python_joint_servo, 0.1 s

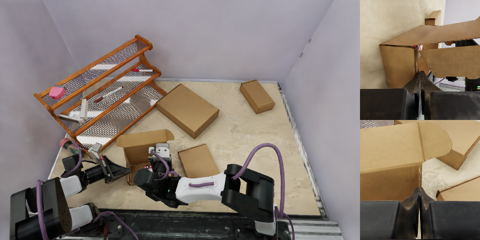R joints 75 112 63 19 76 28, 262 62 116, 99 -4 -14, -4 -100 4, 1. L joints 26 74 10 6 71 -25, 202 218 59, 55 -78 -29, 5 -31 95, 0. Camera -89 -3 856, 56 1 -83, 3 -100 0
right.servo_j([1.316, 1.963, 1.094, 0.325, 1.325, 0.485])
right.gripper.move(0.001)
left.servo_j([0.449, 1.300, 0.183, 0.098, 1.233, -0.436])
left.gripper.move(0.000)

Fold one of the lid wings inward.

right.servo_j([1.342, 1.977, 1.039, 0.480, 1.349, 0.387])
right.gripper.move(0.000)
left.servo_j([0.453, 1.302, 0.179, 0.100, 1.184, -0.417])
